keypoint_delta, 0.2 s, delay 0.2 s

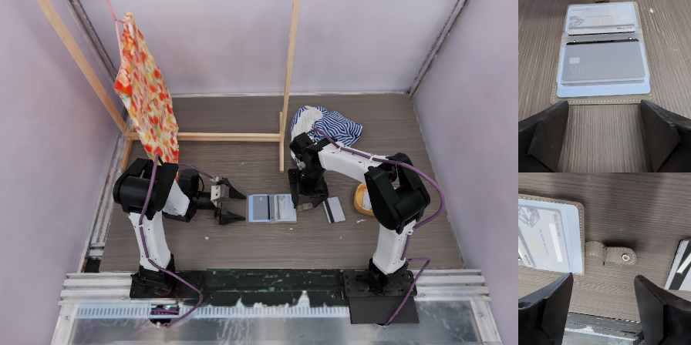R 129 927 416, -11 99 -2, 99 11 9, 60. L -73 950 414, 98 18 1, 1 2 -100, 71. Camera 968, -2 87 50, 100 2 0

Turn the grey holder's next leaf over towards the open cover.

R548488490527508499517493510 L500501498500502508497504499
